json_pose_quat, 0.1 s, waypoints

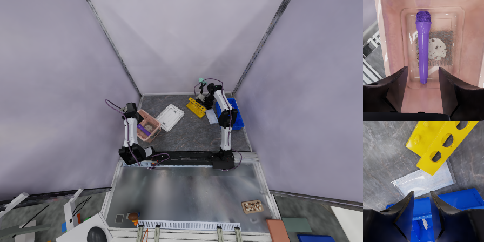R 434 -202 149, 6 29 -96, 98 -22 -1, 27. L 247 423 199, 35 45 -82, 78 -63 -1, 50. Camera -164 12 955, 49 4 -87, 1 -100 -4
{"right": {"position": [0.434, -0.202, 0.149], "rotation": [0.096, -0.772, -0.618, -0.114], "gripper": 0.027}, "left": {"position": [0.247, 0.423, 0.199], "rotation": [0.133, -0.862, -0.409, -0.267], "gripper": 0.050}}

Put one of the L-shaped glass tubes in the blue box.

{"right": {"position": [0.436, -0.165, 0.168], "rotation": [0.073, -0.763, -0.616, -0.185], "gripper": 0.028}, "left": {"position": [0.247, 0.422, 0.199], "rotation": [0.133, -0.863, -0.409, -0.267]}}
